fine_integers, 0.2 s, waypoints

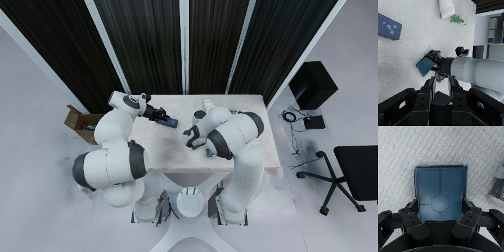R 384 -46 21, -3 -1 -100, -84 -55 3, 69. L 408 157 272, 5 -76 -64, 4 -64 76, 22. Camera -175 30 1255, 48 -1 -88, 2 -100 2
38437,-4565,2075,27431,-14799,-263,6888,40813,15668,27211,22700,680,316,2166

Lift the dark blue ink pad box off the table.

38252,-4620,3505,27534,-14723,-266,2890,40811,15703,27215,22696,690,317,2183
